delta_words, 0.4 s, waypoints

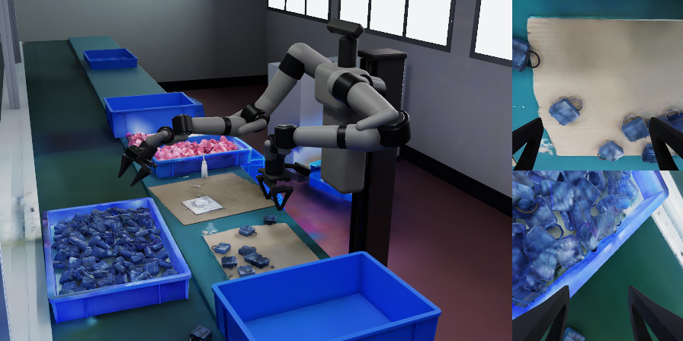R -416 687 1803, -56 76 -32, -82 -46 33, 49. L 53 692 1631, -1 100 -1, 35 -1 -94, 89. Camera 841, 0 34 94, 100 0 0

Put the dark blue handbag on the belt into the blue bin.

R right 22 down 89 away 111 tipnear 17 cw 34 tipright 20 open 1 L left 2 up 1 near 1 close 1
